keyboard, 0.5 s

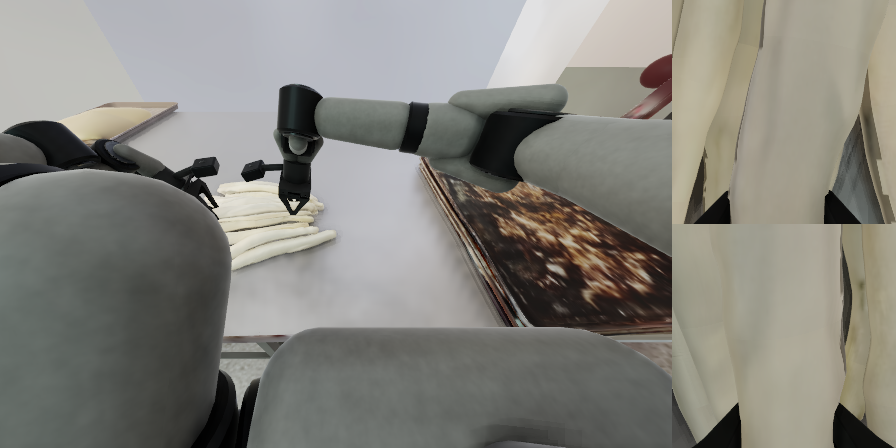R -105 329 379, -21 98 -1, -8 0 100, 28. L -297 332 359, 46 88 13, 27 0 -96, 30. Base. Camera 422, 0 72 70, 100 0 0

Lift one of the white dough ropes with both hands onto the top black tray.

R> f1 s1 x1 L> x2
